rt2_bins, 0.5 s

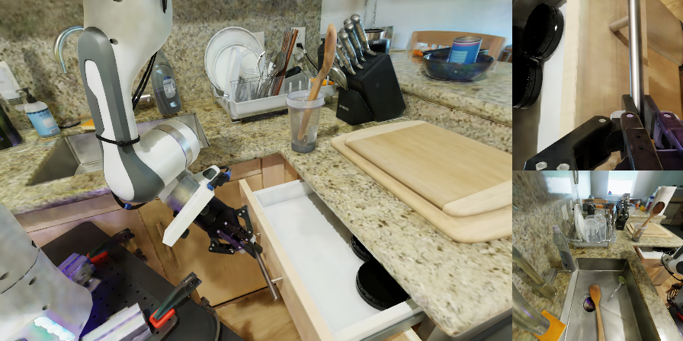R 330 -194 69, 17 -77 -62, -61 41 -68, 13. Camera 44 -436 522, 66 51 -55, 57 -82 -7

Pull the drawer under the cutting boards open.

0 92 154 129 129 130 127 255
